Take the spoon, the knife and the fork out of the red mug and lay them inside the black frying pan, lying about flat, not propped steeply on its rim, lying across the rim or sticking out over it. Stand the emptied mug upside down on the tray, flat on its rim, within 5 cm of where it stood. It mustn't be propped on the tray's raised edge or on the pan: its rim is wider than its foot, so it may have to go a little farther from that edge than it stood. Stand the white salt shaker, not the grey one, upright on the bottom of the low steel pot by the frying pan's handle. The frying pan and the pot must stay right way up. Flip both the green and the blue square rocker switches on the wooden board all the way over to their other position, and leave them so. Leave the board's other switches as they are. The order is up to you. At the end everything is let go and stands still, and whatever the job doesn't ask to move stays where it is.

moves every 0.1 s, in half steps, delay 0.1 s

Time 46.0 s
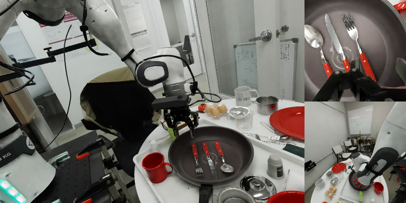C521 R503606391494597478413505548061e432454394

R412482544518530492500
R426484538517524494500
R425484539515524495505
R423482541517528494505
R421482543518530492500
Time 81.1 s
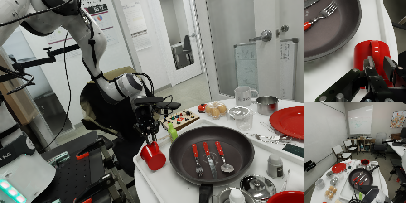C521 R469609399512564424416466458022e422462403

R504496496
R504496496
R504496496
R506498497
R504498498
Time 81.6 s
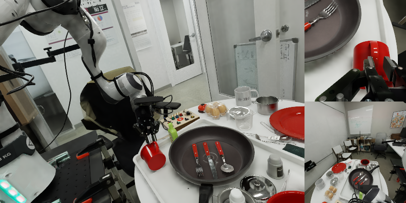C521 R469608398512565425416467458022e423461402

R504500496513504507500
R507500493526508513500
R505498489536514520500
R502494489540518524500
R496492493543518527500
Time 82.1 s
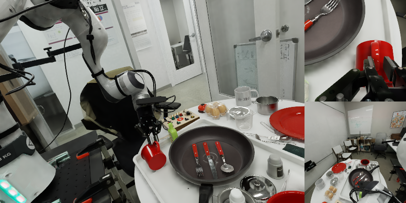C521 R471610398507574433415468457022e426457399

R489492498545518528500
R484492502545516528500
R483494503545516528500
R483494503545514526500
R486496503545514526500
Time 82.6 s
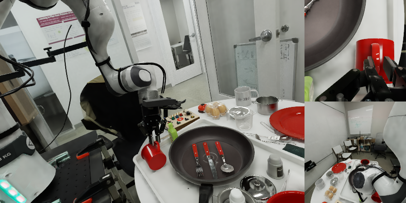C521 R472609397488589456415468459022e438448385

R486496503545514526500
R487496505545514526500
R490496505546514527500
R492496506547514525500
R495496506546514524500
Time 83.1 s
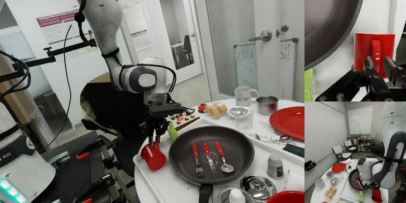C521 R471609396471594484415467459022e450445369

R495496509546514524500
R493498510546514524500
R495504514549514524500
R493510516549516524500
R493514519550516525500
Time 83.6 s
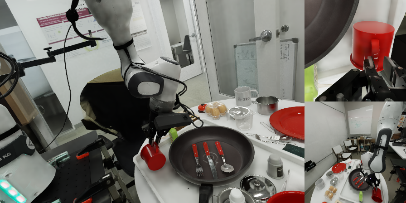C521 R472606395458590514415467459022e460445347

R492514520550516525500
R492514523552514527500
R497512527543512524500
R501512531536510520500
R504510534527506515500
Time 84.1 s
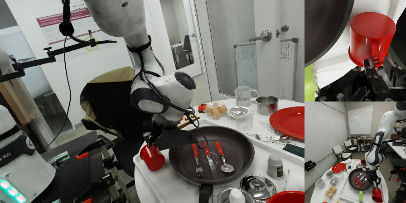C521 R470607393451577540415466460022e467453326

R504508537520502511500
R503504535516500507500
R502502532513498507500
R504502528511498505500
R504502525511500505500
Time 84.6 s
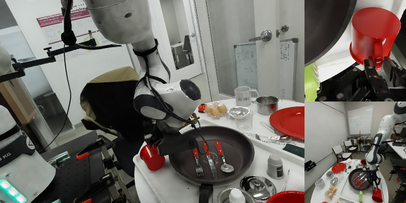C521 R470608394449573546415467459022e468457321

R505506518509500505477
R502506513506500503477
R500504506503500503481
R499504501501500501487
R499504501500500500487
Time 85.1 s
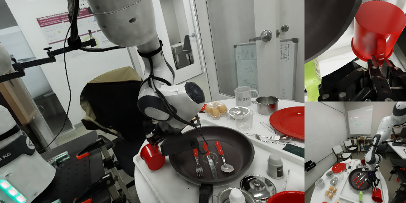C521 R471608397447570548416466458013e469459321

R497504500500500500487
R497504500
R499504499
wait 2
R496482502487498490490
R493462502475498480490
R490460502464496471490
R486456498451496468490
R484454493445494465490
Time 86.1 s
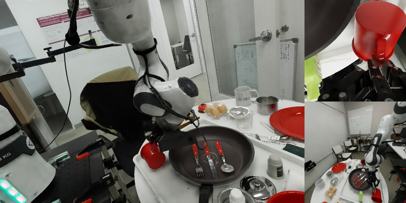C521 R470607399452576544414469459013e468456326

R488454486442494462490
R492462482442496462490
R497468480442498462490
R499472480444500464490
R501476484447502463490
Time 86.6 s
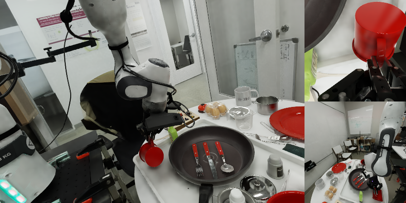C521 R467606401466593516410473464013e457444352

R502480489449504463490
R503482491451504462490
R504490496451506465490
R504496501452506466490
R507502507452508469490
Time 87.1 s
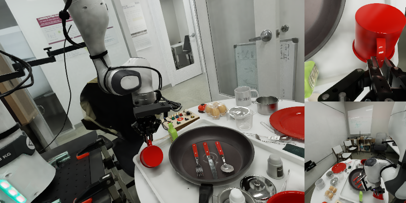C521 R465607400484598485406480471013e439441378

R513508512451508470490
R517512516451510470490
R522516518452510469490
R525522518451510470490
R526528516450510469490
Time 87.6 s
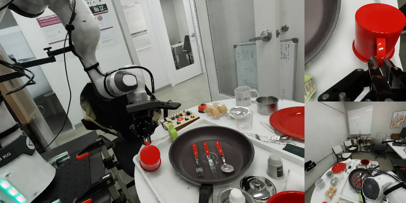C521 R463611401497590456403486478013e422449396

R529532516450510469490
R530534515450510469490
R529522513464508474490
R527518512471506478490
R526512511477506481490
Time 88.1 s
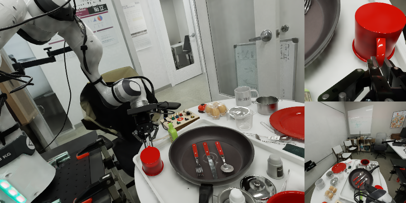C521 R464619401503574433401491485013e414467407

R524510512481506482490
R522508512484504482490
R520506514485504483490
R519504515487504482490
R516504515487504482490
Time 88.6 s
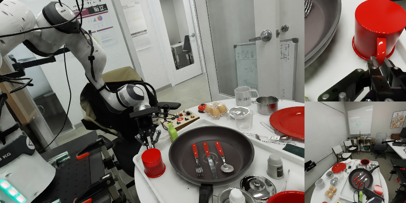C521 R465623401504566425401493488013e414477409

R516500515488502483490
R516496515492502485490
R516492515495500487490
R516490515498500487490
R516490512500500489490
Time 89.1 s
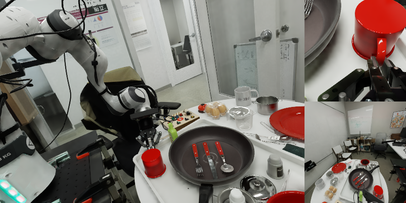C521 R465625401505562422401494489013e413482410

R516490512501500487490
R515490514500500489490
R512490511500500492490
R506490508
R503490503
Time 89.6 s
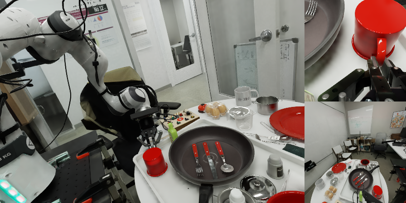C521 R467625403508562422401499489013e413483410

R499490499
R497492497
R496492496
R496492496
R496494496
R497494497
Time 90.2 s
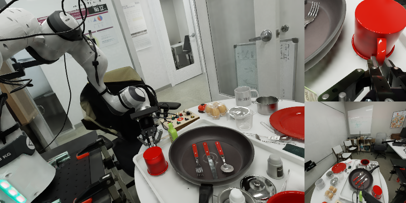C521 R467624403509561421401500489013e413483410

R497496497
R499496499
R497496500
R497496500
R497496500
R497496500
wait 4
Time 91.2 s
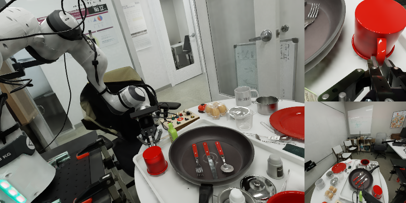C521 R467623403508561421401500490013e413482410

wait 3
R500510500
R500516500
R500516500501500501517
R501516501501500501517
R501516501501500501517
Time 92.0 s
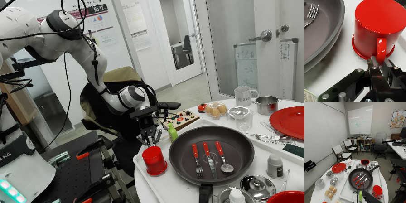C521 R467623403508561421401500489017e413482410

R501516501501500501508
R501516501
R501516501
R503516500
R503514500
R504514501
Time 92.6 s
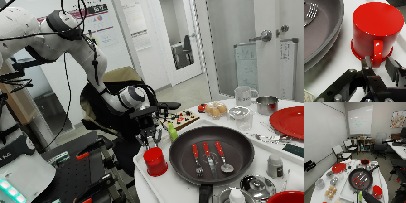C521 R466624403508561421401500489030e413482410

R504512504
R504510507
R502464527504502498500
R500418544506504497500
R491378563511514494500
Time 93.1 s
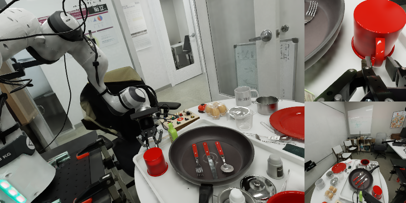C521 R467624404508562422401500490030e413482410

R482348571515524490500
R471334572521536487493
R458336568525542485493
R459346561526546484491
R461360556526546484500
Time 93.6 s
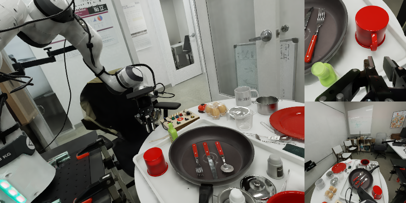C521 R469603421503572430400508504022e413466407

R479382554526546484492
R497402555528546485500
R519430550525544485494
R534452546524542487500
R540472543521536489500e526484484
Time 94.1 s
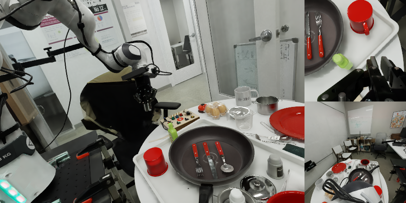C521 R472584434495583445406515531013e413452401

R550486547521534489500
R555494552521532489500
R560498559522532491500
R540504548517524494500
R543508551515524492493
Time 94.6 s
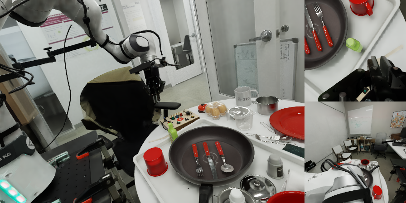C521 R485580441493590458415516549012e420452399

R547512555515526492493
R559512563520528491495
R543510551514522494500
R548516551515524492500
R551522556518526492500
